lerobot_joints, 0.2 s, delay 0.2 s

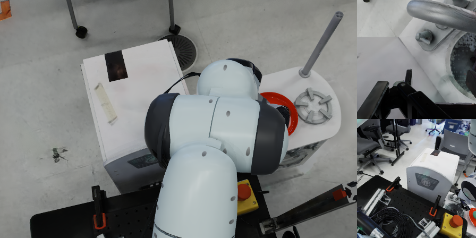R joints -19 63 -9 -99 92 144 112, 558 -224 -253, 43 33 -84, -52 -67 -53, 75. Camera 101 -22 910, 38 -7 -92, -19 -98 0
{"j1.pos": -18.9, "j2.pos": 63.4, "j3.pos": -9.4, "j4.pos": -98.7, "j5.pos": 91.7, "j6.pos": 144.1, "j7.pos": 112.2, "grip.pos": 85}

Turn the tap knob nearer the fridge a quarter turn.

{"j1.pos": -19.1, "j2.pos": 61.6, "j3.pos": -9.1, "j4.pos": -100.7, "j5.pos": 89.8, "j6.pos": 141.8, "j7.pos": 117.0, "grip.pos": 85}
